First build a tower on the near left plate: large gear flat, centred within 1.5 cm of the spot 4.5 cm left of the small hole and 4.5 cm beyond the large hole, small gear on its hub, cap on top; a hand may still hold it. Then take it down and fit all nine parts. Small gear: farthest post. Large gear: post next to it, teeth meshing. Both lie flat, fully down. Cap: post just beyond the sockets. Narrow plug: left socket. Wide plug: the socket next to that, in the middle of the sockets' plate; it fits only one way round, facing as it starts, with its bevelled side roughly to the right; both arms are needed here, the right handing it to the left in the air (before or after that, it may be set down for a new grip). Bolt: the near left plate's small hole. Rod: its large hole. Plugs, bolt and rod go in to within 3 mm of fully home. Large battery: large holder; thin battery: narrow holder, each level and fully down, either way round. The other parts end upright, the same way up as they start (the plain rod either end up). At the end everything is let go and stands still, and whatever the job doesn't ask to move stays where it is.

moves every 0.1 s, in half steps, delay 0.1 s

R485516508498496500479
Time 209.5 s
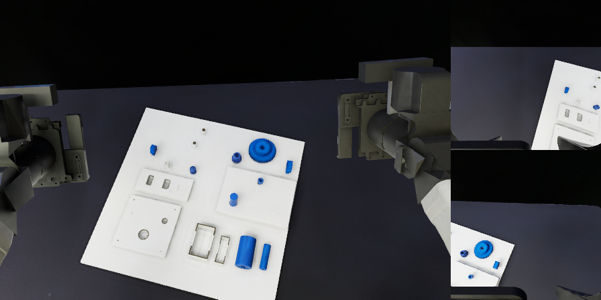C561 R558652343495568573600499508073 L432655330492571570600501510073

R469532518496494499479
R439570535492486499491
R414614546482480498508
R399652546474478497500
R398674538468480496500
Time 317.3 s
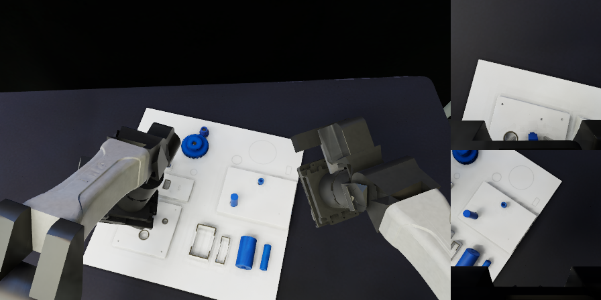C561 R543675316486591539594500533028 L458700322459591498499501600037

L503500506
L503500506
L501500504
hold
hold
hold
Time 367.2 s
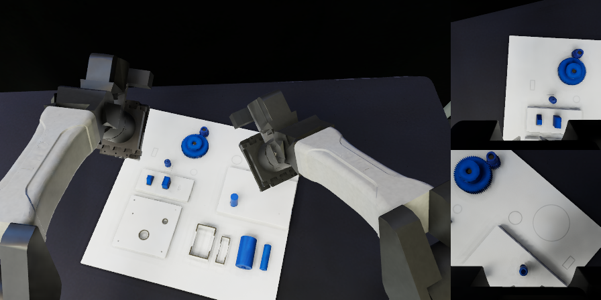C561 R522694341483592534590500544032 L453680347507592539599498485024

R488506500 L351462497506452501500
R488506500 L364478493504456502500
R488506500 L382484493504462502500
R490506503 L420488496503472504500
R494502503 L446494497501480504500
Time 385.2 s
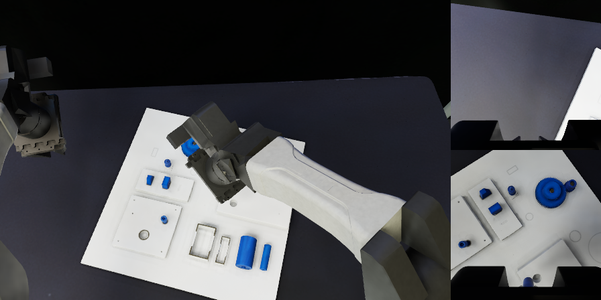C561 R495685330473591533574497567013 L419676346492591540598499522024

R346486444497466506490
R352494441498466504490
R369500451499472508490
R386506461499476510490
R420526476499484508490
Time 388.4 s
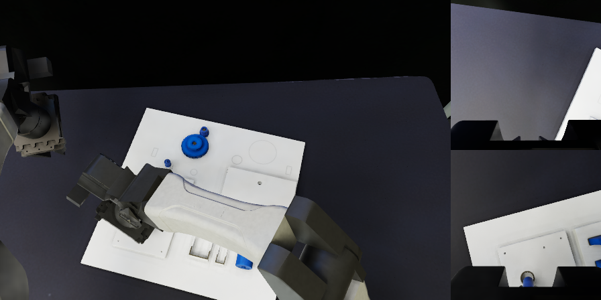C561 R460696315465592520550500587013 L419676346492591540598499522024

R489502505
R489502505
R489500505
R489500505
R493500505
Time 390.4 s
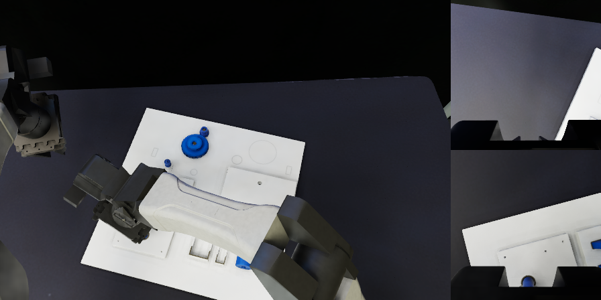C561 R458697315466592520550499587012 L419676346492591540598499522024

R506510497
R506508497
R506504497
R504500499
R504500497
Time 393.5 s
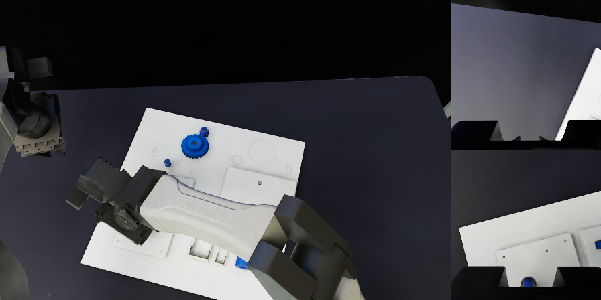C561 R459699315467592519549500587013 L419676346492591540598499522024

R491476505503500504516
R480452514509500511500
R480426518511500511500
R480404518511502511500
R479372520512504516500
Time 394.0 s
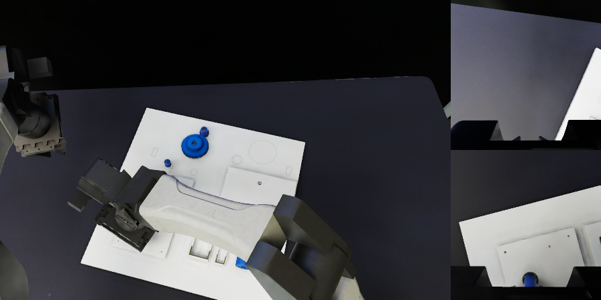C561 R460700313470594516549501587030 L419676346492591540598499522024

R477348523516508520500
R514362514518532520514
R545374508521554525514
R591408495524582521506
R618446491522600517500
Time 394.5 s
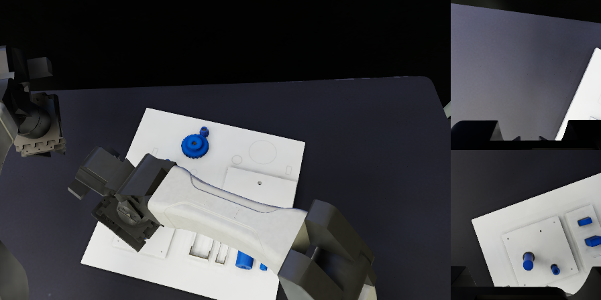C561 R466686311469593521560502580045 L419676346492591540598499522024

R634476491520610515500
R636488493520616515500
R629484496524618515500
R625480502528620518500
R608490508528606520500
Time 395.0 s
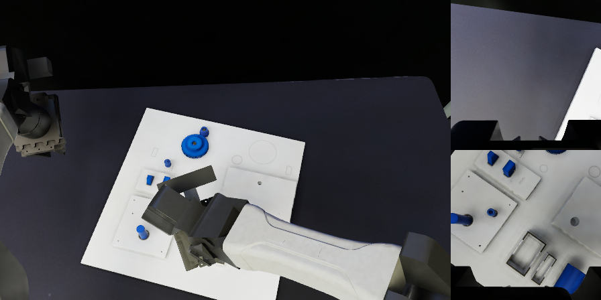C561 R495690303492592539596497528043 L419676346492591540598499522024

R589502511528594520500
R552508521524566517500
R521508527522542515500
R498490532520524515500
R496478530517514510500
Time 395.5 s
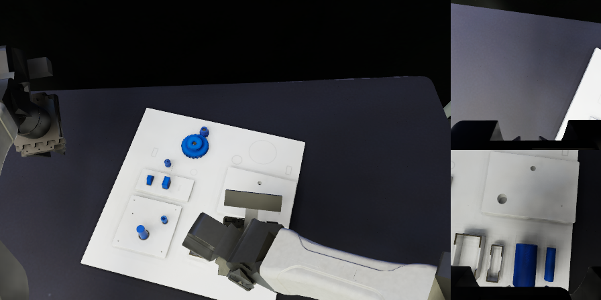C561 R511697300508589545599498485043 L419676346492591540598499522024

R496472528517510508500
R496474528515508508500
R497474526515506508500
R497474526515506508500
R497474520513504506500
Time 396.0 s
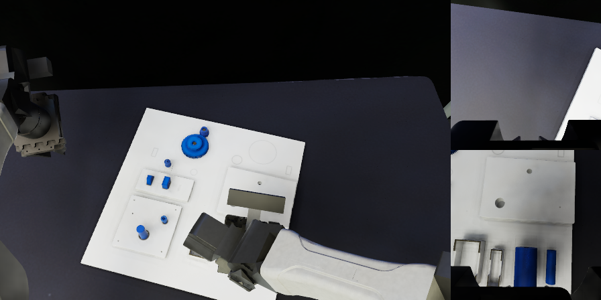C561 R511697301508588547598500482043 L419676346492591540598499522024

R498480514509504505500
R497488510
R497494506
R496496501
R496496499
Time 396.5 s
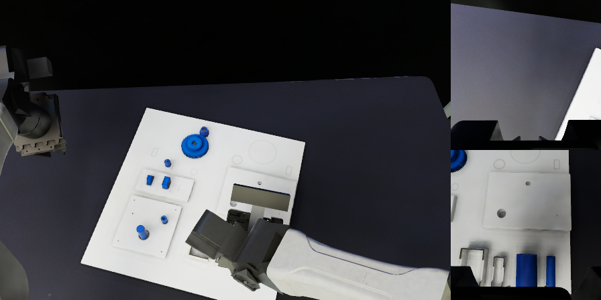C561 R511694303508585551598503480043 L419676346492591540598499522024

R496496499
R496498499
R496498499
hold
R496498499
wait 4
R499508510498500498500
R500518518
R501528524497500496500
R508540519495500491500
R509544511491498489500
R509542505491498489500
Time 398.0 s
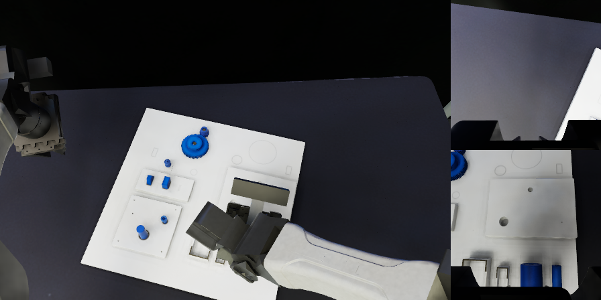C561 R510696307507585553597506477043 L419676346492591540598499522024

R512534498491498491500
R509526495493498493500
R509522495493498493500
R509522493493498493500
R509522493493498493500
R509520493495498493500
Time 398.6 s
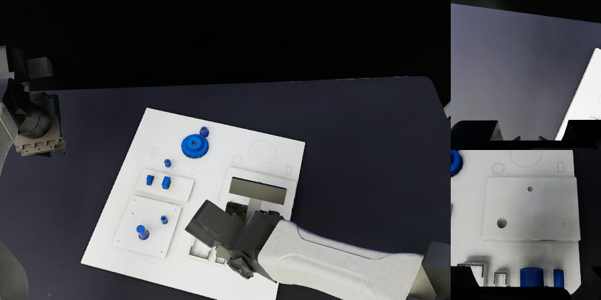C561 R510699308509585552597503477043 L419676346492591540598499522024

R509516495495498495500
R507512495
R507508495
R507508495
R506506497
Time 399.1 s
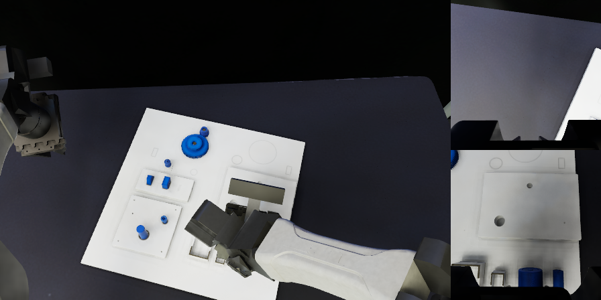C561 R510700308510586550598502478043 L419676346492591540598499522024

R504506497
R502502498
hold
hold
hold
R502500500500500500460
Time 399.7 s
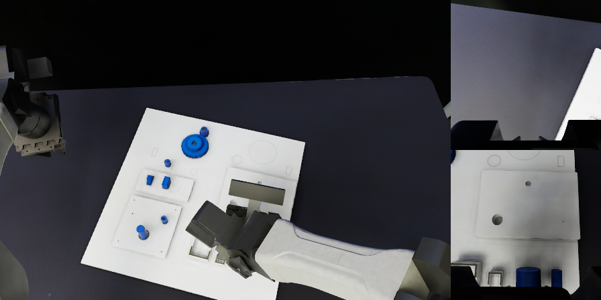C561 R511701308510586550598501478043 L419676346492591540598499522024

R502500500500500500460
R502500500500500500471
R500500500500500500472
R500500500500500500472
R500500500500500500472
R489484507503500504490
R480468514507500511490
R478448515507500511490
R478430513507500509490
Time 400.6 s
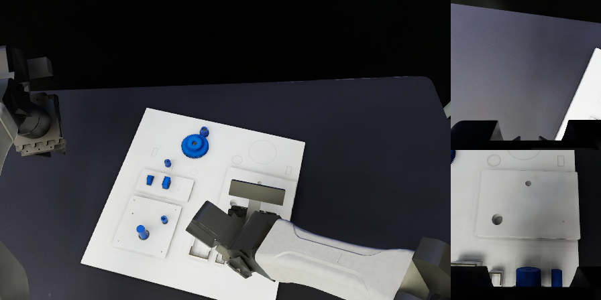C561 R511701307511586549598500478029 L419676346492591540598499522024

R455404521509500511490
R430386527510502513490
R393404535508504513490
R368436536507506509490
R382496523503506504490
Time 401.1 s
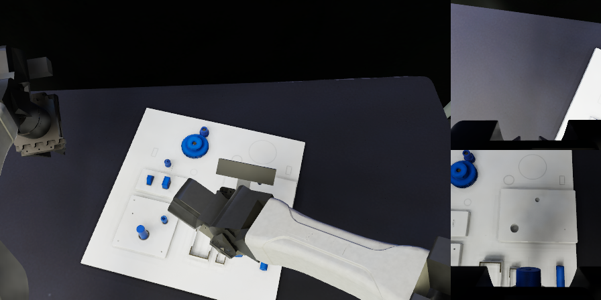C561 R503687311512587548597500477029 L419676346492591540598499522024

R411528515504506502490
R448532510506504503490
R460522511509504507490
R471500508509502507490
R481494504508500503490
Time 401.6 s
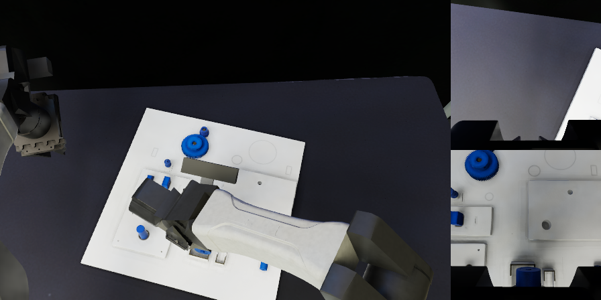C561 R492694313513587547597499475029 L419676346492591540598499522024

R488496500506500501490
R486494500506500501490
R488494500506500501490
R488494500506500501490
R488494500
R490494503
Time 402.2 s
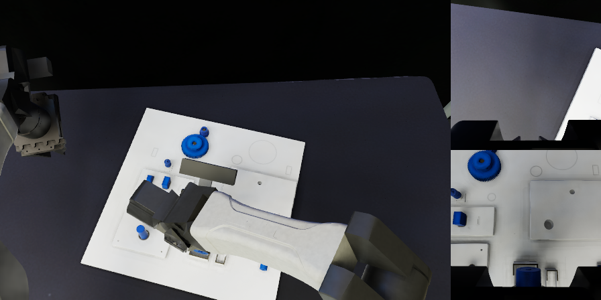C561 R491694313513587548597500475029 L419676346492591540598499522024

R491494505
R493492505
R491492505
R494494503
R496496501
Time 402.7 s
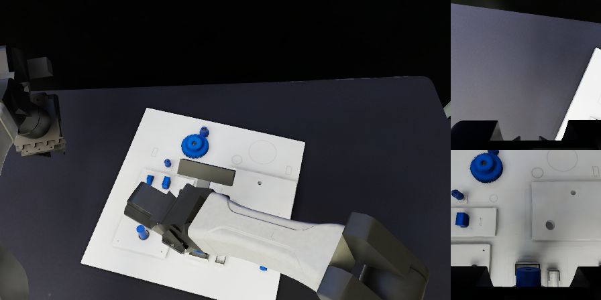C561 R490693314513586549597501474029 L419676346492591540598499522024

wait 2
R500506498
R501512496502498500490
R501512496
R509514491
R515514492497498494490
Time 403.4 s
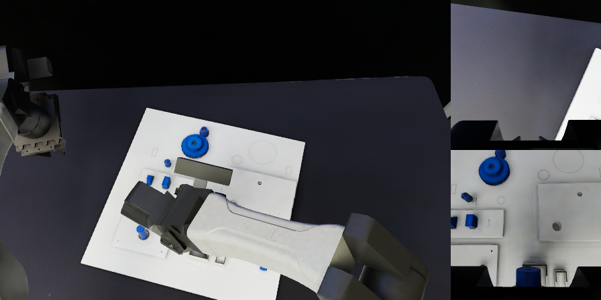C561 R488693314510585551597504475029 L419676346492591540598499522024

R517514492497500496490
R515514492497500496490
R515514492497500496490
R515514492497500496490
R513510494
R506506497
hold
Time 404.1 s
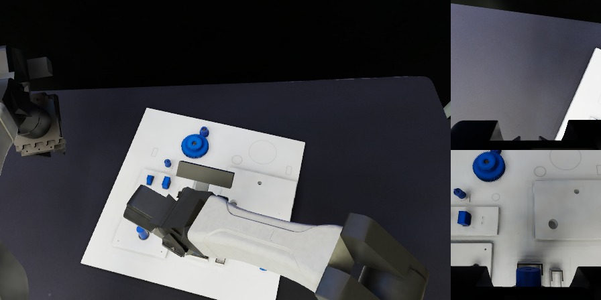C561 R489695313512586550597501475029 L419676346492591540598499522024

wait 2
R502506500498500498490
R504514501499500496490
R504512501
R504512501
R504510501
R502510500
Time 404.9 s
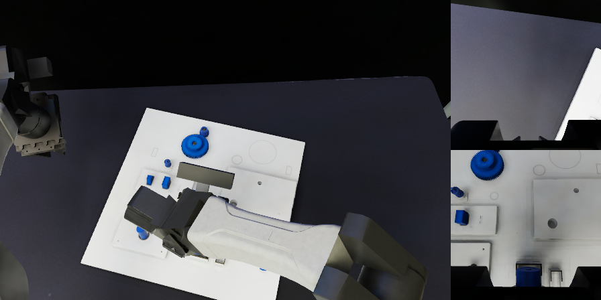C561 R490695313512586550597501475029 L419676346492591540598499522024

R502510500
R502508500
hold
hold
hold
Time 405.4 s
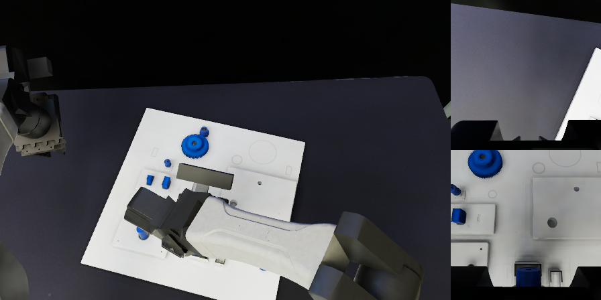C561 R490697313513586549597500475029 L419676346492591540598499522024

R500506500
R500512502
R502516500
R502516500500500500490
R502510500
hold
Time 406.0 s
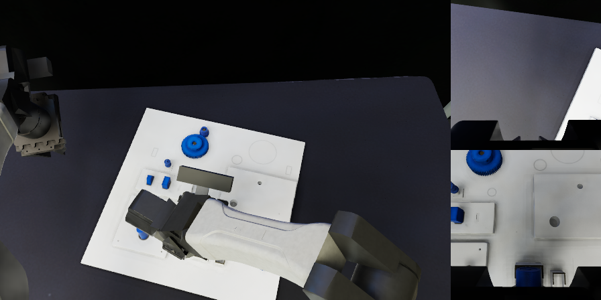C561 R490699313513586550597500475029 L419676346492591540598499522024

hold
hold
R500500498500500500516
R500498500500500500516
R491480507503500504515
R480464512507500511500
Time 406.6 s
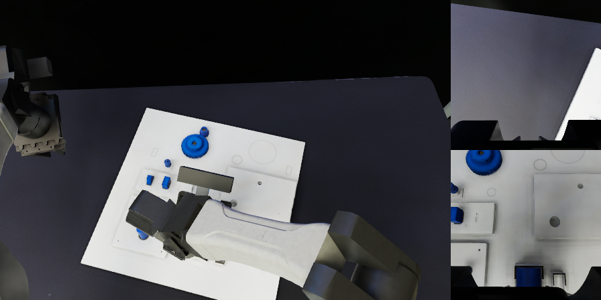C561 R490699313513586550597500475045 L419676346492591540598499522024

R480442512505500511500
R480422512505500511500
R487394508506500513500
R493374507508500515500
R535402490508500515500
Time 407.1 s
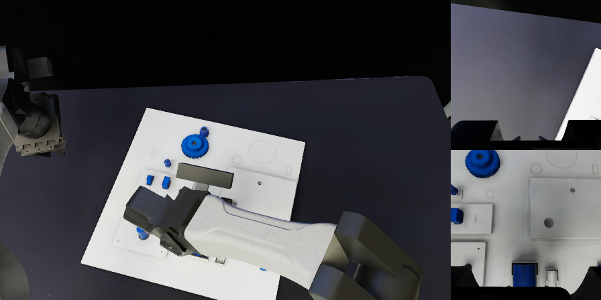C561 R492694312516586548597497475044 L419676346492591540598499522024

R569440481508498517500
R615492464503500508500
R637528455498500500500
R616542458
R591542465498498502500
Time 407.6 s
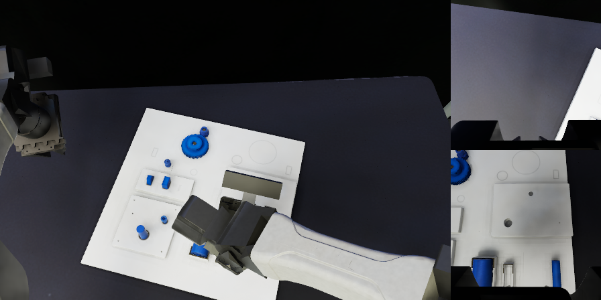C561 R508690307512585551597501475044 L419676346492591540598499522024

R549534482499498504491
R521528491499498504491
R502510498499498506500
R498498500499500506500
R496492501499500506500
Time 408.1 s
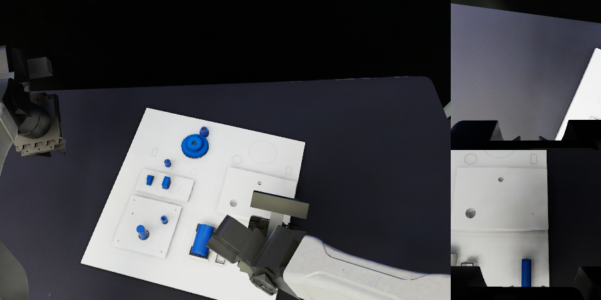C561 R520699302513585550597499476035 L419676346492591540598499522024

R496490501499500508500
R496492501499500508500
R496492501499500506500
R496490501
R496490501
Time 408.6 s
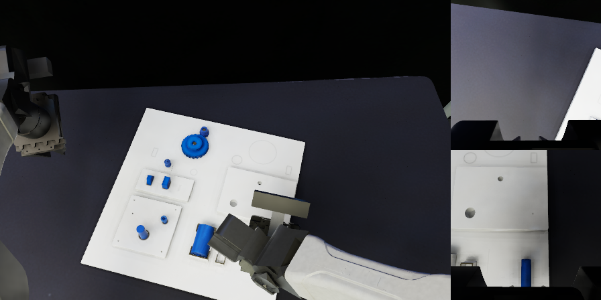C561 R520699302512586550597500476035 L419676346492591540598499522024

R496492501
R498496502
hold
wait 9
R500508512
R503518523
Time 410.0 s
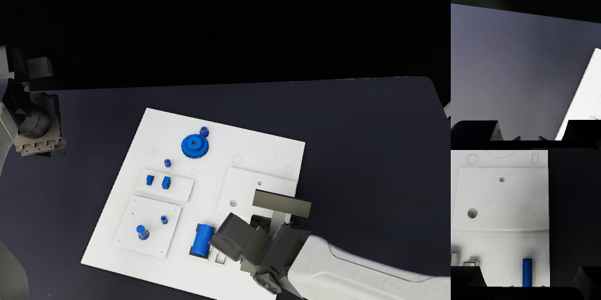C561 R520699302511586550597501476035 L419676346492591540598499522024

R505528523498502498500
R511540509495500493500
R510536497493498491500
R511528491493498493500
R514524488493498493500
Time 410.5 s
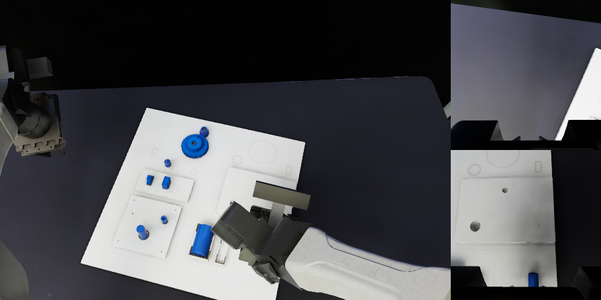C561 R519700307510585552597504475035 L419676346492591540598499522024

R512524487495500493500
R512524487495500493500
R511524489495500493500
R509520489495500495500
R505512495
